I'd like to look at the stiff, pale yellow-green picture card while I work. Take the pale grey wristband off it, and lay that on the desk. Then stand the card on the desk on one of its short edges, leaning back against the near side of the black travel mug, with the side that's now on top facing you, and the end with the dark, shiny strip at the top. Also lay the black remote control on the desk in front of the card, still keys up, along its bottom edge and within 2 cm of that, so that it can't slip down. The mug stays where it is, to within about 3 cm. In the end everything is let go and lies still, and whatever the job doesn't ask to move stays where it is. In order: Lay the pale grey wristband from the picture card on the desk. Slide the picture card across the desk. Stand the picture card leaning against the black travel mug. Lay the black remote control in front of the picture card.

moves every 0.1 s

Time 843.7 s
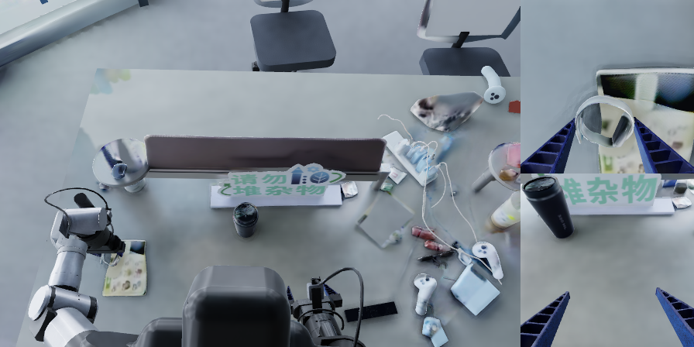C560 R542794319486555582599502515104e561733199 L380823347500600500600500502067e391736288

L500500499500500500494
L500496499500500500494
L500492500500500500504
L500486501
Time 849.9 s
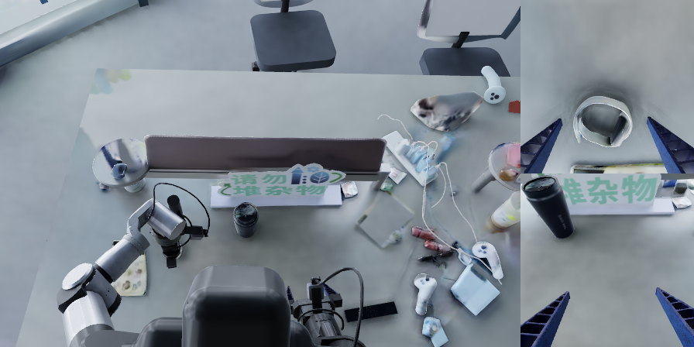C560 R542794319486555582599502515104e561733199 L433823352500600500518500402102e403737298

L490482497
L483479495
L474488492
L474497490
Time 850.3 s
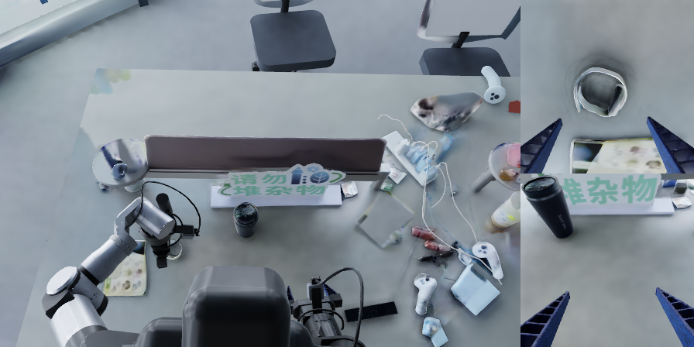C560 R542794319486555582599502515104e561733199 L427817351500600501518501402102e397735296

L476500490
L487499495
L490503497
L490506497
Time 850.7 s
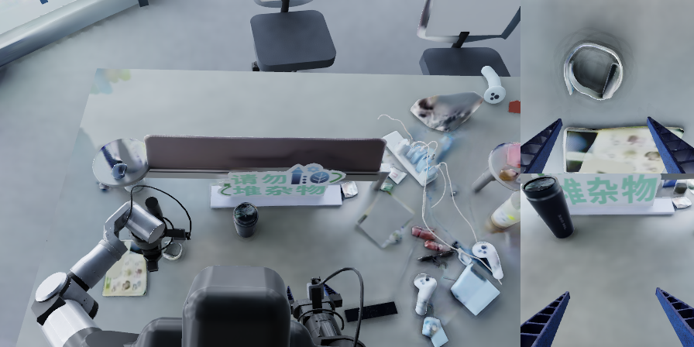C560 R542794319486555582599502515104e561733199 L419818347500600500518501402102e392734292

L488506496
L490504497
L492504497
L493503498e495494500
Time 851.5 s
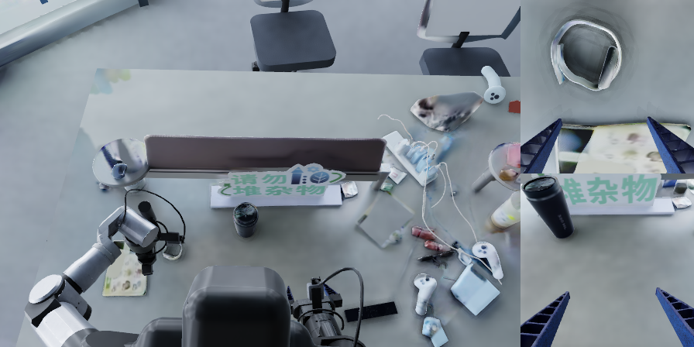C560 R542794319486555582599502515104e561733199 L415821346500600501518501402102e390733290

L497503499
L498501499
hold
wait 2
L499503500
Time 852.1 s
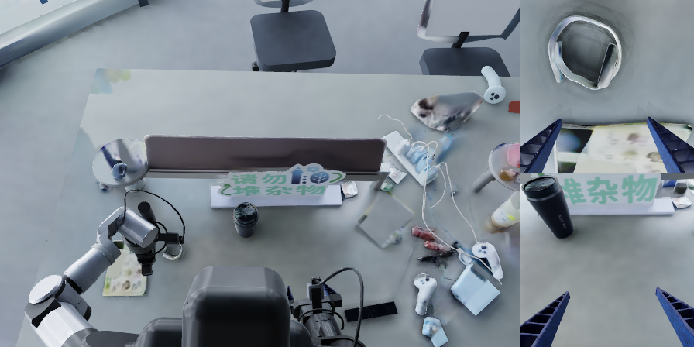C560 R542794319486555582599502515104e561733199 L414822346500600501518501402102e390733290

L499505500
L500507499
L499508499
L496507499
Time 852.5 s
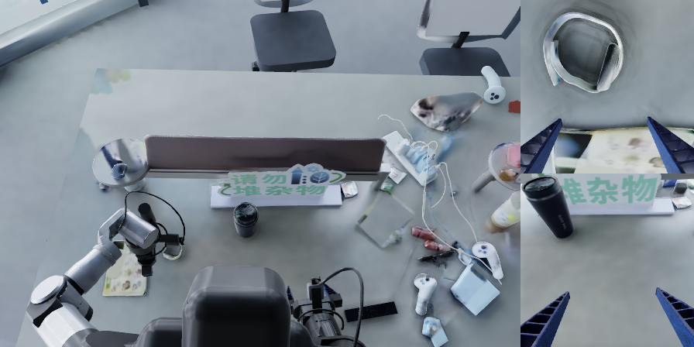C560 R542794319486555582599502515104e561733199 L414824345500600501518501402102e390734290

L492504499
L487502500500496500500e494493501
L482500501500493500500e493491501
L476500503500488501500
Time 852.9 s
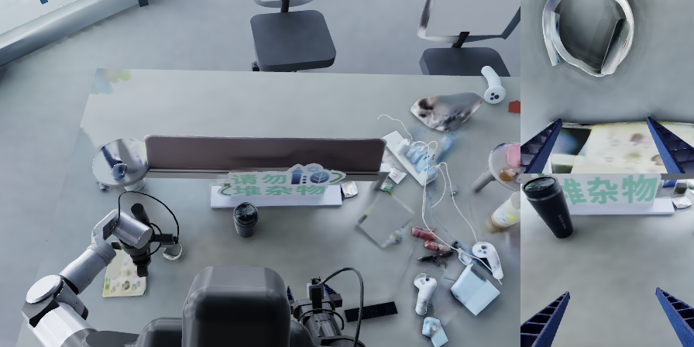C560 R542794319486555582599502515104e561733199 L410825345500600500522500403102e389732289

L475500505500484500500
L473500504500483500500
L473500502500482500500
L474500500500482500500
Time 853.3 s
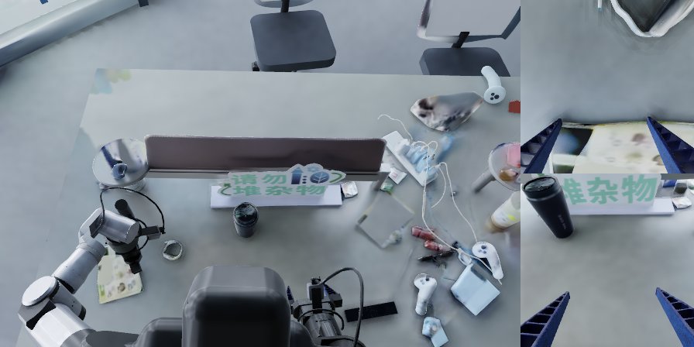C560 R542794319486555582599502515104e561733199 L399825347500600500548500412102e387731289

L473500499500482500500
L474500497500482500500
L474500496500482500500
L474500494499483500500
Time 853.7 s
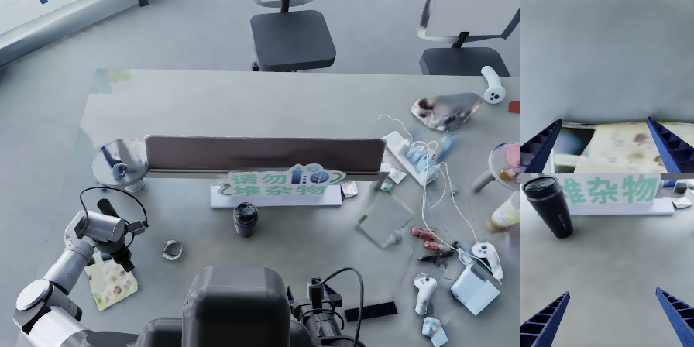C560 R542794319486555582599502515104e561733199 L389825345500600500568500427102e385730287

L474499493499483500500
L475499491500482501500
L476500489500482501500
L478501488500483500500
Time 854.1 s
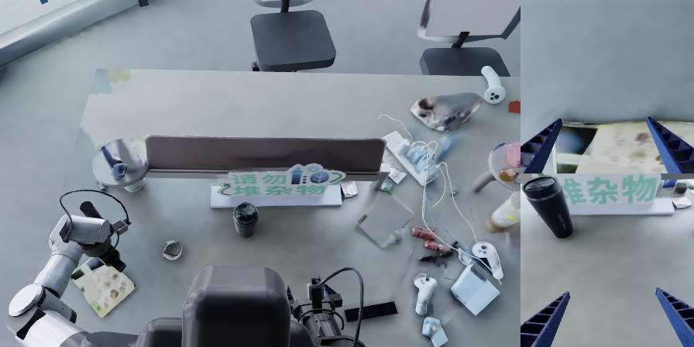C560 R542794319486555582599502515104e561733199 L379825341500600500585500447102e383729284

L481500489500485500500
L486500491500490500500
L489499493500492500500
L490499493500492500500
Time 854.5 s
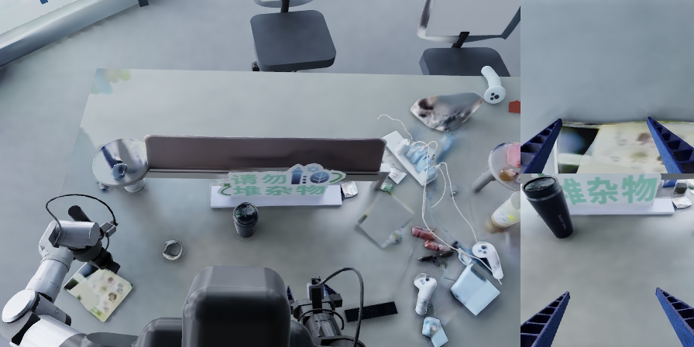C560 R542794319486555582599502515104e561733199 L374825338500600500591500459102e381729282

L491500494500493500500
L493500495500494500500
L494500496500495500500
L495500497500496500500
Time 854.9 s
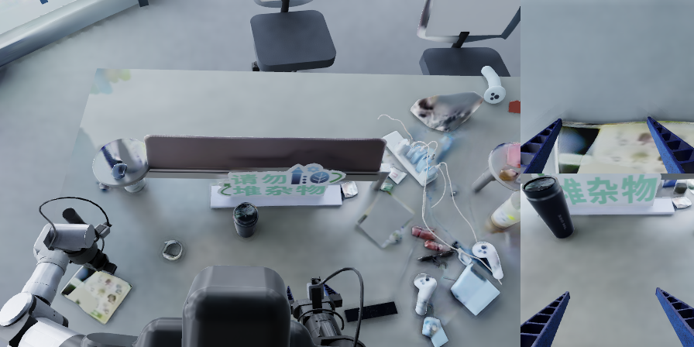C560 R542794319486555582599502515104e561733199 L371826336500600500594500467102e380728280

L496499497500496500500
L495499496500496500500
L495500496500496500500
L497500498
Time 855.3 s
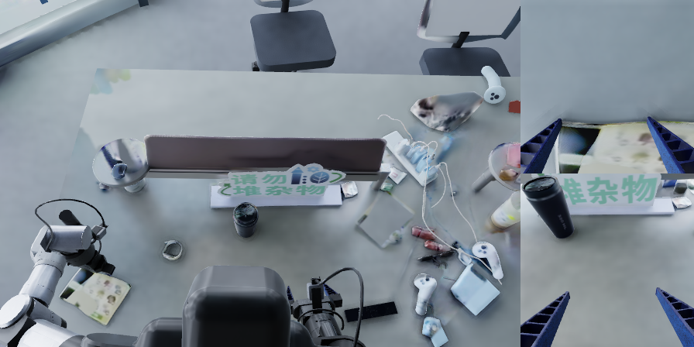C560 R542794319486555582599502515104e561733199 L370826334500600499596500472102e379728279

hold
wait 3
L501499501
L502500502500501500500
L507500501
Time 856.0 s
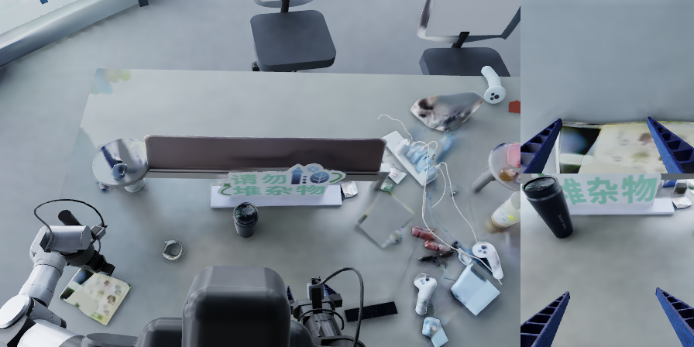C560 R542794319486555582599502515104e561733199 L370825334500600500596500473102e379728279

L511500500500502500500
L509500495500500500500
L503500489500496500500
L494500484500490500500
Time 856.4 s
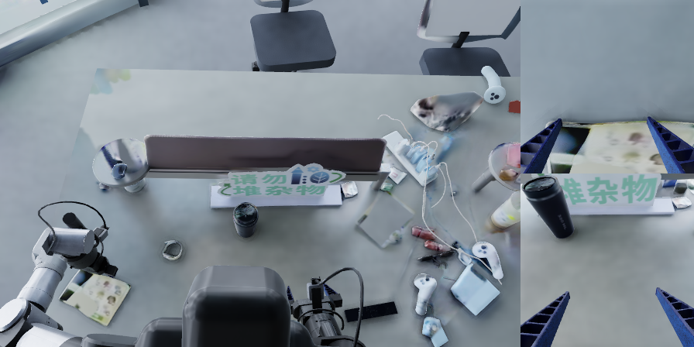C560 R542794319486555582599502515104e561733199 L372825333500600500597500475102e378728276

L489500481500485500500
L487500477500483500500
L488500477500482500500
L489501475500482500500
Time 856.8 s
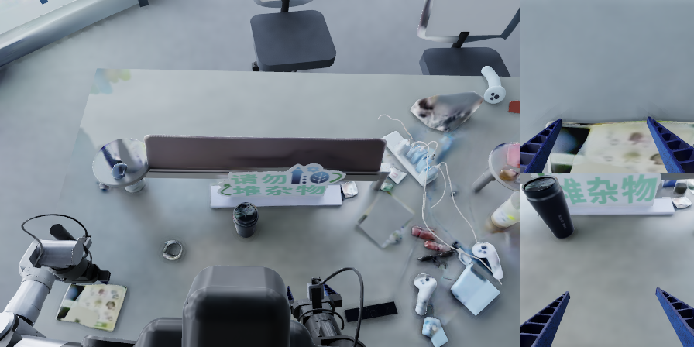C560 R542794319486555582599502515104e561733199 L367825323500600500600500504102e374726268

L491500475500482500500
L493500473499482500500
L494500475500483499500
L496500474500483499500
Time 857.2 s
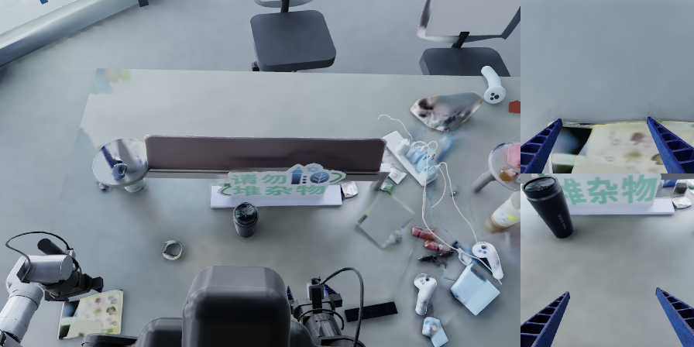C560 R542794319486555582599502515104e561733199 L364825314500600500596500527102e371723260

L498500473500482500500
L501501473500482500500
L502500473500482500500
L504500474499483500500
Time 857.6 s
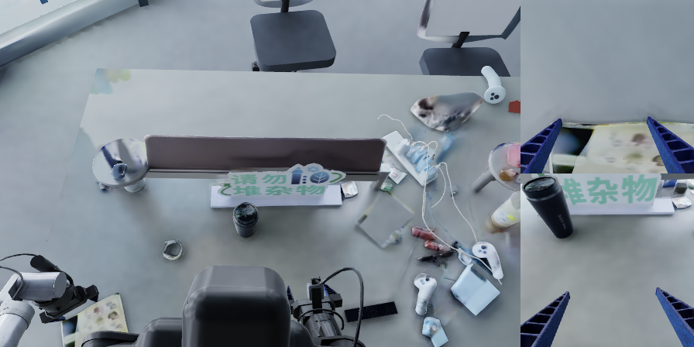C560 R542794319486555582599502515104e561733199 L363825301500600500583500556102e369719250

L505500477499486500500e501498479
L504500484500491500500e502500483
L506500487500492499500
L506500489500492499500
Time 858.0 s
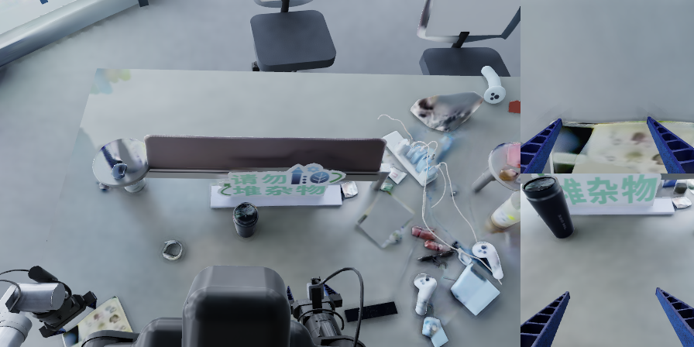C560 R542794319486555582599502515104e561733199 L365825295500600499573501569102e370718243

L505501490500493500500
L504501492500494500500
L504500493500496499500
L504500495501497499500
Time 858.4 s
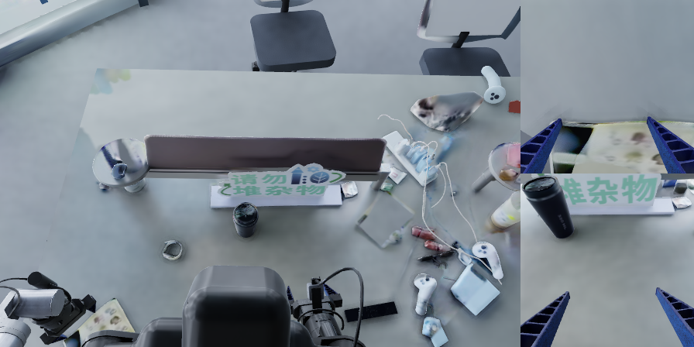C560 R542794319486555582599502515104e561733199 L366825292500600500567500574102e370717240

L504501496500497500500
L504501495500496500500
L505500494500496500500
L504501495
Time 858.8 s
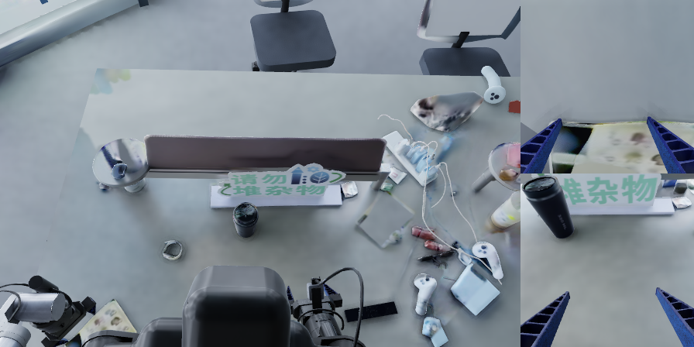C560 R542794319486555582599502515104e561733199 L366825289499600500563501578102e370717238

L503501499
hold
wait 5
L499494501
L498489502501499499500
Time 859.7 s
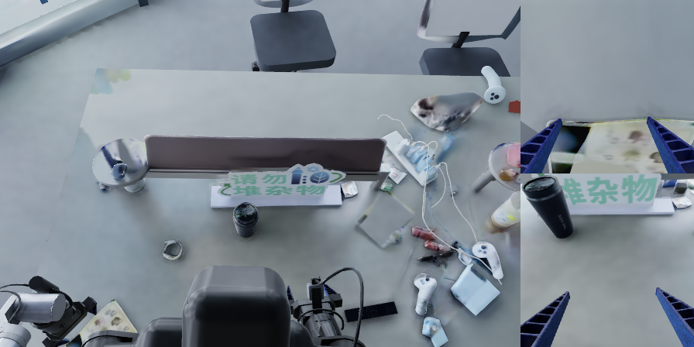C560 R542794319486555582599502515104e561733199 L367824290500600500562500578102e370716237

L498483499504498498494
L499480496507497497494
L503482490510495496488
L506484487513493495488
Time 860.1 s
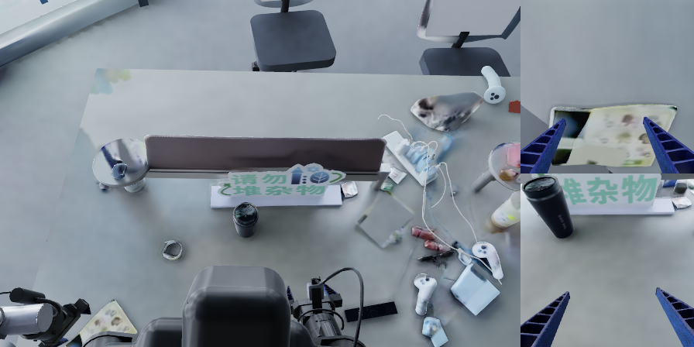C560 R542794319486555582599502515104e561733199 L368817289504599511558489580093e370710230

L509486482514492494488
L508486483515493494488
L506488480514493494488
L504490478514492494488
